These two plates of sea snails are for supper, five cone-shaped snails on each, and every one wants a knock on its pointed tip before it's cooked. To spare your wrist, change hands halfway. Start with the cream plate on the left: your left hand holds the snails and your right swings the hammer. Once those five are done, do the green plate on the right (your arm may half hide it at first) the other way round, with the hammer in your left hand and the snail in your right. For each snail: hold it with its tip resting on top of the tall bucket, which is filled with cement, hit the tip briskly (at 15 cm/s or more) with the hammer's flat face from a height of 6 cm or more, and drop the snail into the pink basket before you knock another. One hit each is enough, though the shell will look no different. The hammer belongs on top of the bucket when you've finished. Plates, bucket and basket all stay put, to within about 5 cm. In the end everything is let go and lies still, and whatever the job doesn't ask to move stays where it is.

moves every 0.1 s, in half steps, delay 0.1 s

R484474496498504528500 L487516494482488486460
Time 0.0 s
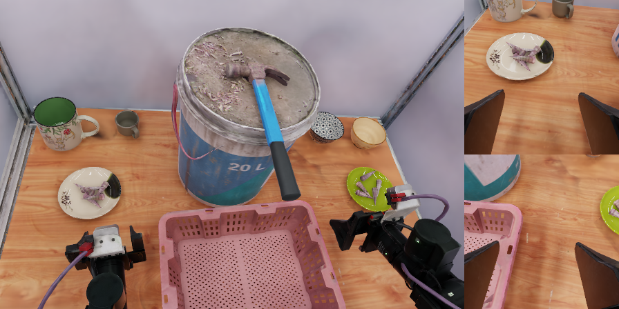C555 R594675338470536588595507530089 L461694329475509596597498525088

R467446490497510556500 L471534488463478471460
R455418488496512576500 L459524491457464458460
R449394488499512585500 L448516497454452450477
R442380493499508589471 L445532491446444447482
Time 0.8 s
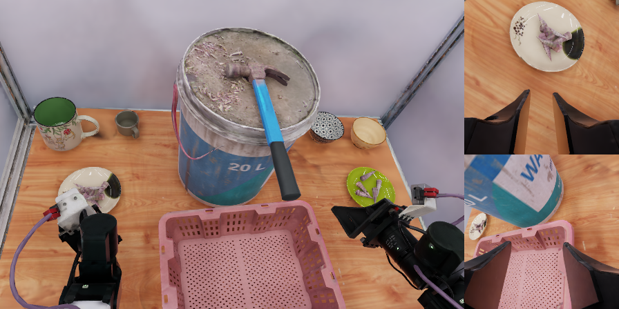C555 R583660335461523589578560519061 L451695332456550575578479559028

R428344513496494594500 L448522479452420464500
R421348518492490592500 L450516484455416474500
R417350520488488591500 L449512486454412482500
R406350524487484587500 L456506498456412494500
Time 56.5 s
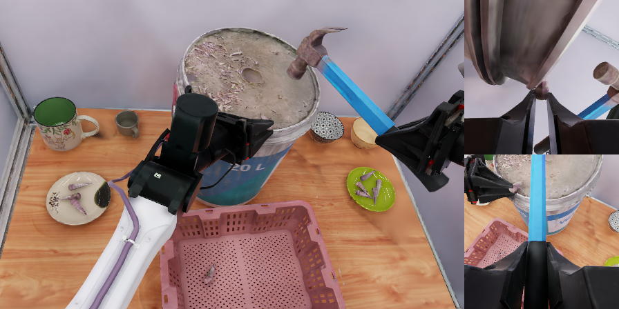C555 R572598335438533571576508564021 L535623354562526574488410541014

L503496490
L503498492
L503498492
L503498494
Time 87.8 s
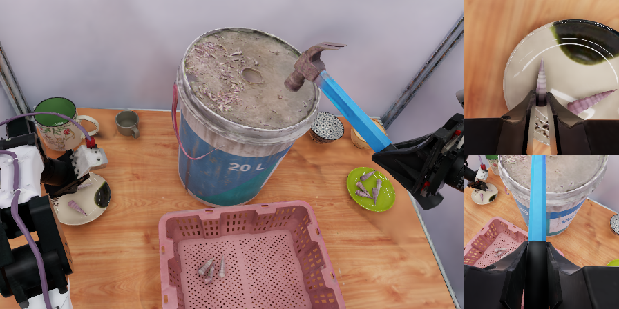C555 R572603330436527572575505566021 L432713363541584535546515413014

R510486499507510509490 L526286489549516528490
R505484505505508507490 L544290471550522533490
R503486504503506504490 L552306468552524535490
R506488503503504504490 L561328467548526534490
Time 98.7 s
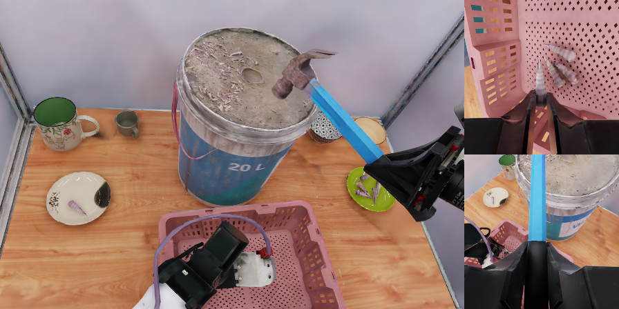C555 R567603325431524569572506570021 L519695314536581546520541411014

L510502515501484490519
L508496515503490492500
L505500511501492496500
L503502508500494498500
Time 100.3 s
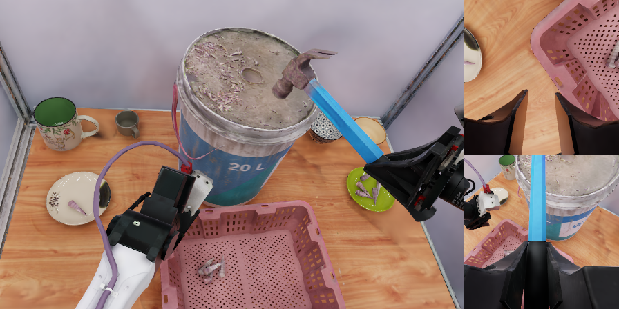C555 R567603325431524569572506570021 L487679325506584554589519460033

L363524547490402483500
L362530553488402484500
L361534559488402486500
L362540567487402488500
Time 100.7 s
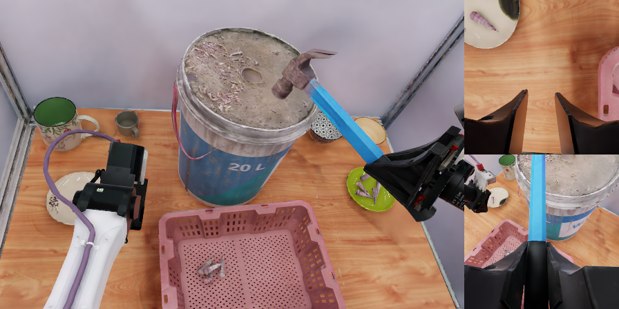C555 R567603325431524569572506570021 L465685333487588545599511508033

L365546566483404490500
L369552566483406494500
L371556564480408496500
L393560551480418497500
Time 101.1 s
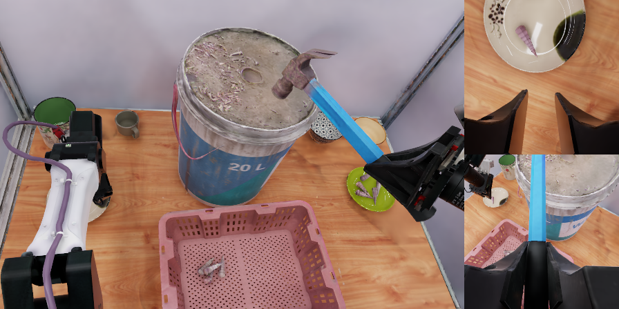C555 R567603325431524569572506570021 L444695346474592529585508552033

L411560533480428499500
L445552505484450502500
L469540488486468502500
L485516478490482503500
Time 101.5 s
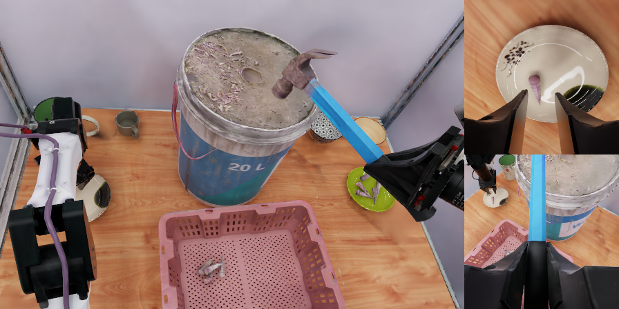C555 R567603325431524569572506570021 L432707356468594514564510576033

L488500480492490503500
L488496480492494503500
L488496480492496503500
L488496480492498503500
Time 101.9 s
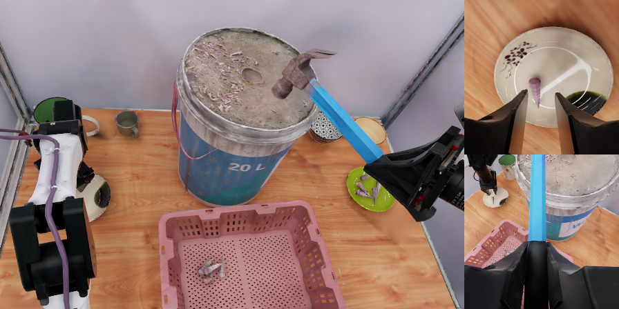C555 R567603325431524569572506570021 L432709355468594512560511579033

L488496480492498503500
L490496483492498501500
L492496487494498501500
L493496495
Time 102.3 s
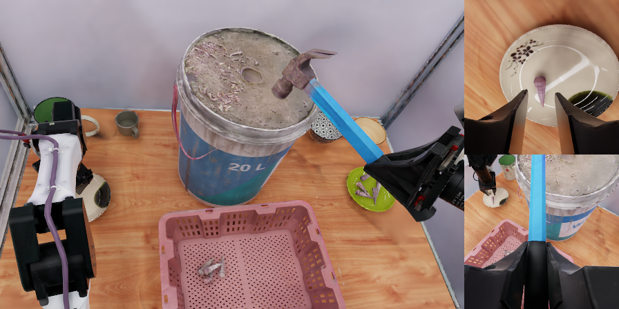C555 R567603325431524569572506570021 L431708353467594509559513580033

L498496500
hold
hold
hold
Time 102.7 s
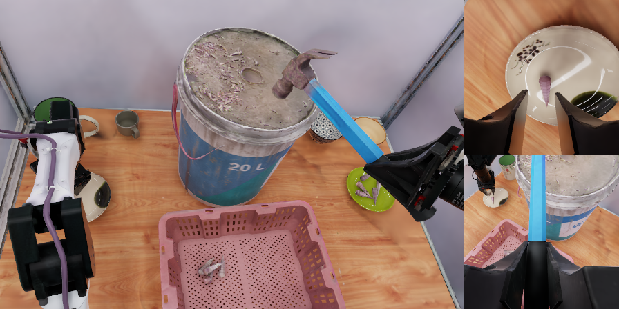C555 R567603325431524569572506570021 L430708353466594507558515580033

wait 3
L498508502
L494514501
L494526501
L494534501
L496540499
L497546494
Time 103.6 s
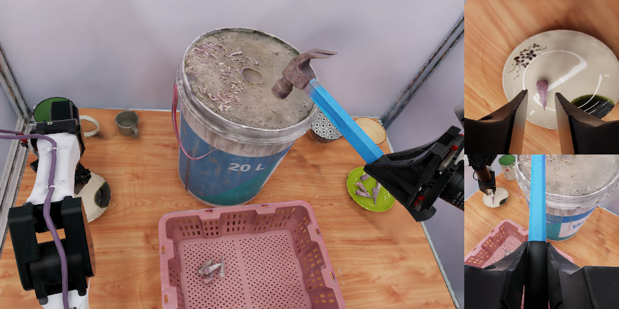C555 R567603325431524569572506570021 L430709354466594508558514580033

L499542492
L499538492
L497528494
L497522494
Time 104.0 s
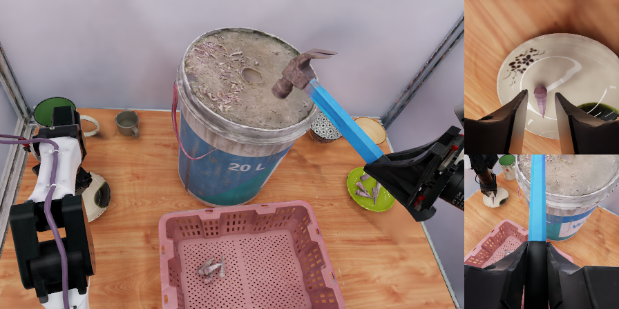C555 R567603325431524569572506570021 L430713354466594508558514580033

L497520492
L499518490
L500518488496502498484
L499514490496502498484
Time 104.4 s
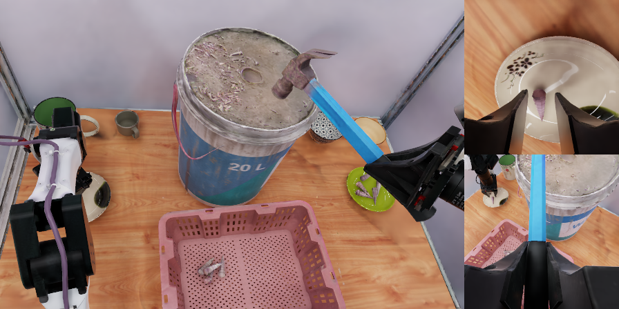C555 R567603325431524569572506570021 L430714354466594508558514580031

L499506496498502500489
hold
L504502501
L504502499
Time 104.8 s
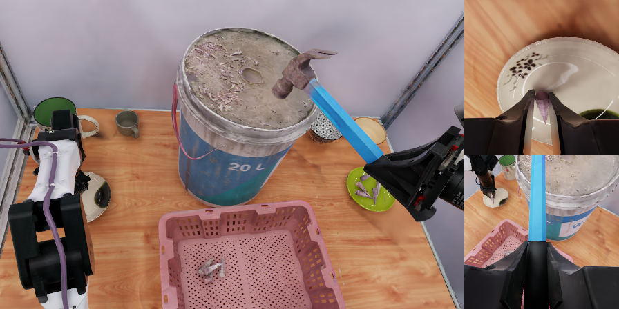C555 R567603325431524569572506570021 L429715353466594508558515580018

L504502499500500500482
L504500501500500500482
L504500501500500500487
L504500501500500498487
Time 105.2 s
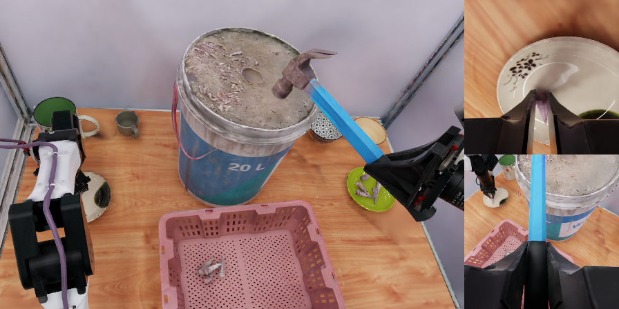C555 R567603325431523569572506570021 L429716353466594507559515580014

L502500500500500500487
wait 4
R511506511495498495490 L500490502504500501490
R522510521487494490490 L499480504
R530506534483492488490 L499458504
R535510543480494485490 L499434504
R534508551481498488490 L510390501515514496490
R530502550483496490490 L518348504527526493490
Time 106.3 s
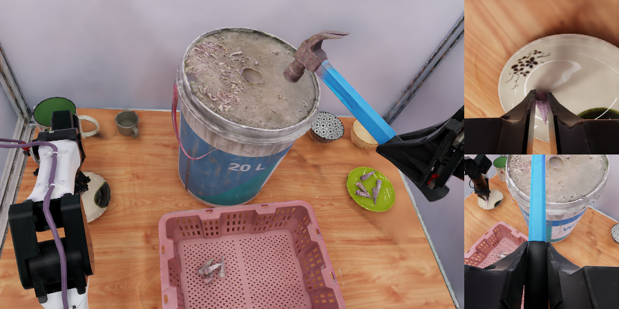C555 R572598332432525569572505569021 L429715352467594506559516579014

R519510529485494492490 L534312500544546489490
R509518507487494494490 L547292494556560489490
R502530486485492494490 L559302483562570492490
R499532480485492494490 L561324483563574496490
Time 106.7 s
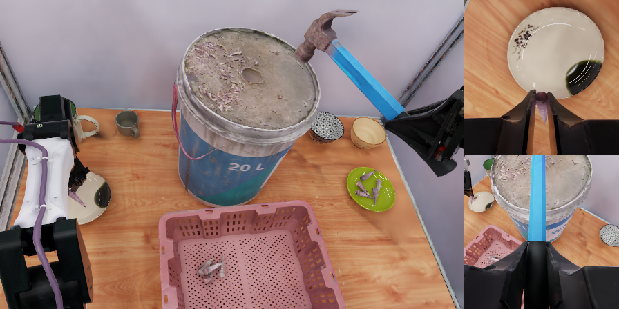C555 R575595340434527570574504568021 L435692350474593527573500568014

R500526482486492496490 L565348484560576502490
R500522486488494497490 L568358484558576505490
R499518490490496499490 L572362485559576510490
R501514494492498499490 L578362486561576514490
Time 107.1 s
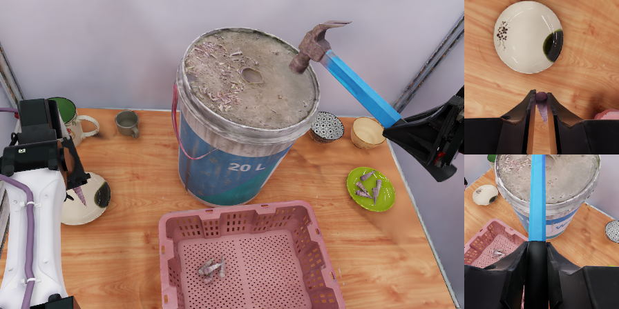C555 R575597337432530567572506570021 L444672344489583555591486539014

R502508500 L580362486562574518490
R504506502 L582364486562574522490
R501502504 L584366487563574524490
R499500506 L590370487561574526490
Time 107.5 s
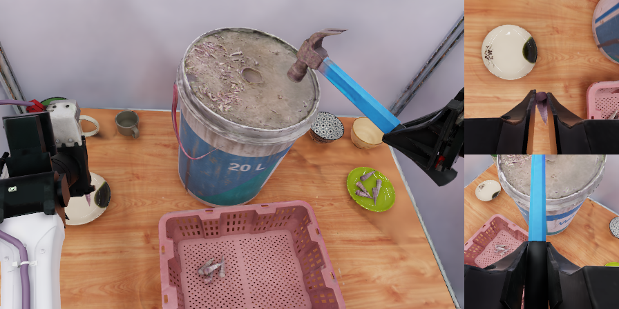C555 R575598336432532566571507570021 L453656340504567574599488506014

R499500504 L594374488563574528490
L594374488563574530490
L596376488563574530490
L598376488565572530490
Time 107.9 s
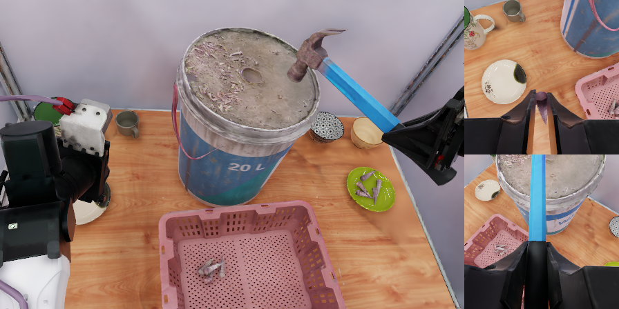C555 R575599337432533566571507570021 L465642337522549584596502474014

L602376489565572530490
L604374487567572531490
L606374487569572531490
L606368487571570531490
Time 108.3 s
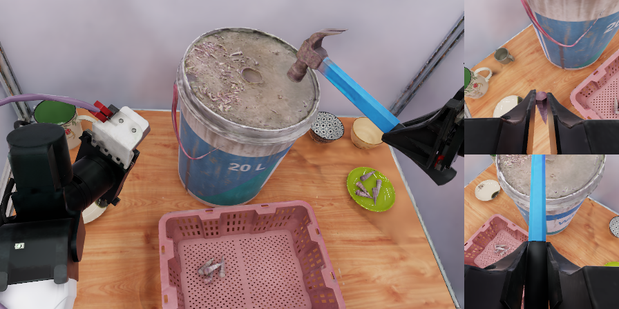C555 R575599337432533566571507570021 L478631336544534583582522448014

L612362488575570530490
L614356488579570528490
L617366497579570526490
L619380503576570524490
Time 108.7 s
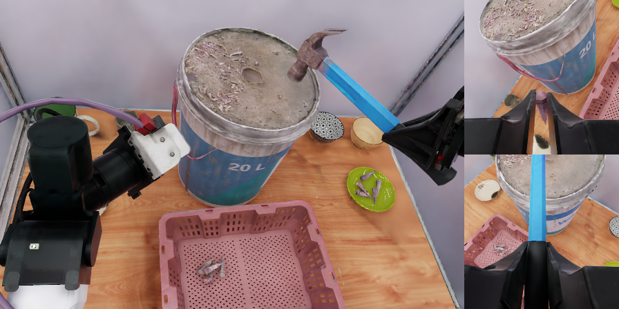C555 R575599337432533566571507570021 L493618336565520573559547435014

L626396512574568521490
L629404514572568519490
L625420518569562515490
L617430519563556510490
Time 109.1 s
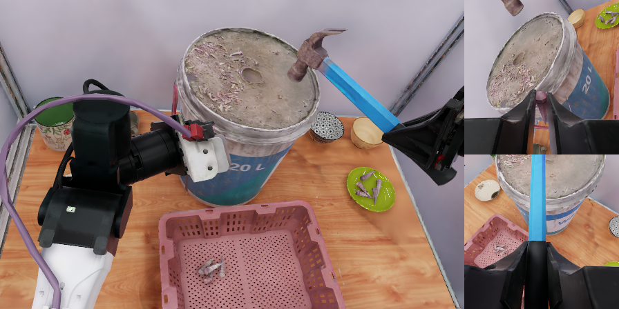C555 R575599337432533566571507570021 L512611341584511553532569435014

L595442514554546507490
L579446510548538504490
L570448507546534502490
L568452507546532500490
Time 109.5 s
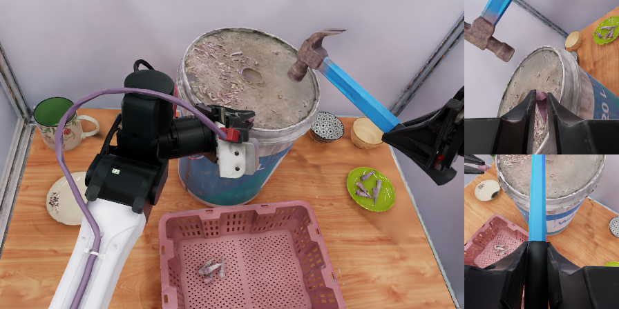C555 R575599337432533566571507570021 L527610347593507536516580442014

L565466508546532500490
L563476510545530498490
L550482504541524497490
L538484499537522497490
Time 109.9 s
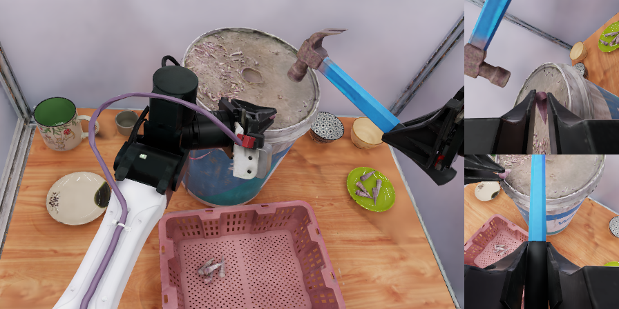C555 R575599337432533566571507570021 L536613351597505525508587452014

L525494491529516498490
L515514490521514497490
L511530489512510500490
L509532489508510499490
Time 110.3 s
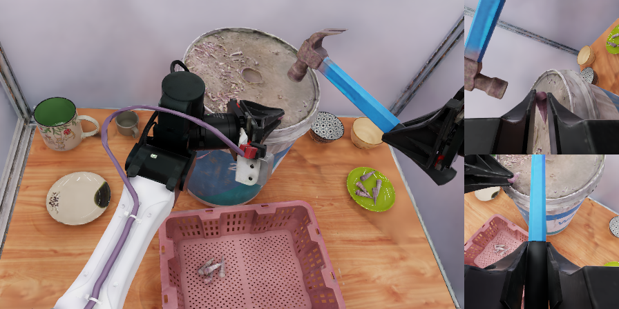C555 R575599337432533566571507570021 L539616352598502521507591460014

L508514485508508499490
L506504485508508499490
L506502485502506498490
L504500482498506500490
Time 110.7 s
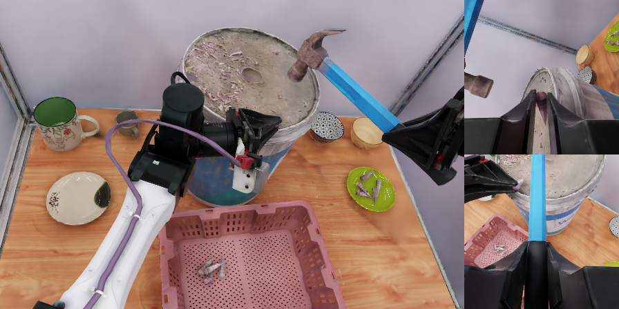C555 R575599337432533566571507570021 L540620353598501520506593463014

L504500482496506499490
L504500482496506499490
L504500482496506499490
L504500482496506499490
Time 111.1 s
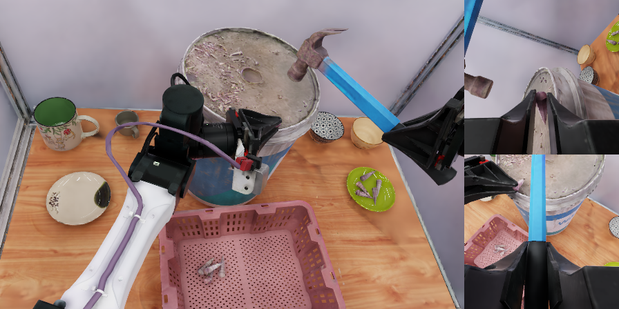C555 R575599337432533566571507570021 L540620353598501520506593464014

L504500484494506499490
L504500484494506501490
L504500486494506501490
L503500488496504501490
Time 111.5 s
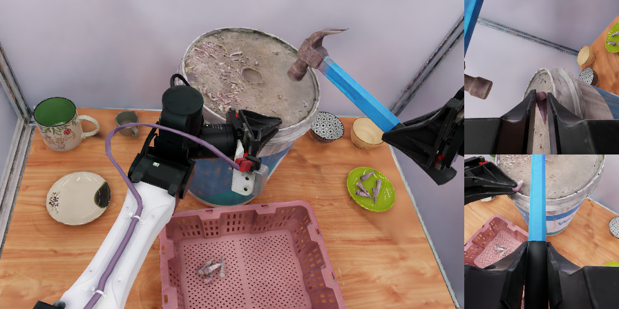C555 R575599337432533566571507570021 L540620352598501519506593464014

L503500492
L502500496
hold
hold
